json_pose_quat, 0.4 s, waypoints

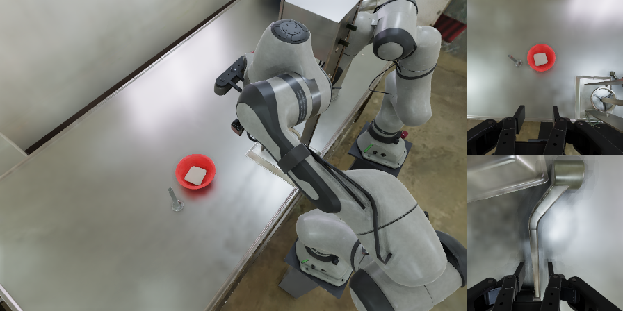R 418 -256 20, -6 -25 -97, 96 -27 1, 36. L 356 291 545, 27 -1 -96, -4 -100 0, 44. Camera 86 706 1198, 31 -42 -85, -81 -58 -1
{"right": {"position": [0.418, -0.256, 0.020], "rotation": [0.082, 0.790, 0.599, -0.102], "gripper": 0.036}, "left": {"position": [0.356, 0.291, 0.545], "rotation": [0.002, 0.991, -0.019, 0.134], "gripper": 0.044}}

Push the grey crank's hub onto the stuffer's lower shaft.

{"right": {"gripper": 0.000}, "left": {"position": [0.348, 0.285, 0.547], "rotation": [0.002, 0.989, -0.019, 0.148], "gripper": 0.005}}
